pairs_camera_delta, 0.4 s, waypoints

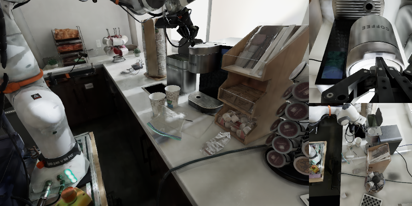R 182 -283 716, 52 61 61, -48 -38 79, 0. Camera 464, -9 -87 -49

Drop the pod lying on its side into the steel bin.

position x=-28 y=+9 z=-100 rotation rx=+1.7 ry=+5.0 rz=+7.1 grip=+44
